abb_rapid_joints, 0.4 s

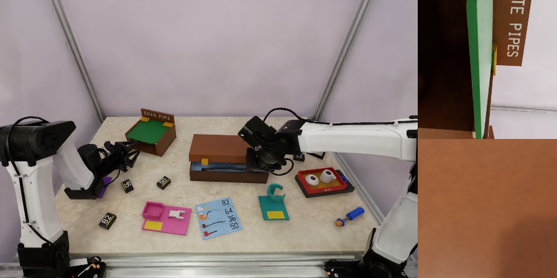R joints 49 99 72 -41 24 46, 304 -145 120, 53 0 -85, -3 -100 -2, 22. L joints -1 120 28 85 32 -88, 419 303 90, 84 -54 -9, 9 -3 100, 42. Camera -172 28 638, 76 -1 -65, -1 -100 1
T_ROB_R: MoveAbsJ [48.7,98.6,71.8,-41.0,24.1,46.1], vmax, fine, tool0;
T_ROB_R: g_MoveTo 22.5;
T_ROB_L: MoveAbsJ [-0.5,119.5,28.5,84.9,32.0,-88.1], vmax, fine, tool0;
T_ROB_L: g_MoveTo 41.6;

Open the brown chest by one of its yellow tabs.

T_ROB_R: MoveAbsJ [45.1,100.0,87.4,-47.9,29.3,38.7], vmax, fine, tool0;
T_ROB_R: g_MoveTo 20.4;
T_ROB_L: g_MoveTo 41.9;
